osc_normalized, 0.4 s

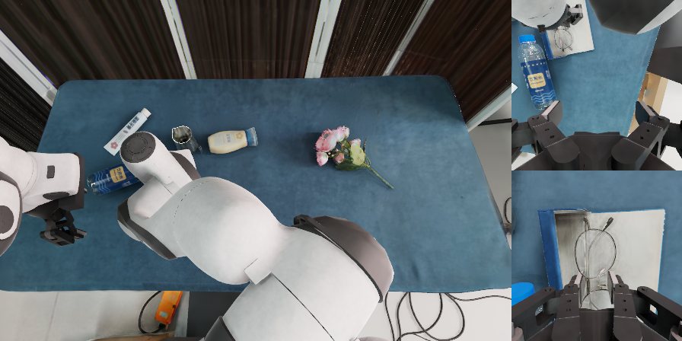R 504 224 39, 10 6 -99, -93 -34 -11, 27. L 368 337 274, 1 -1 -100, -98 -21 -1, 85. Camera 205 -24 867, 40 0 -92, 0 -100 0

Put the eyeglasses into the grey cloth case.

[-0.006, -0.005, -0.007, 0.001, -0.007, 0.006, 1.00, 0.000, 0.000, 0.000, 0.000, 0.000, 0.000, -1.00]
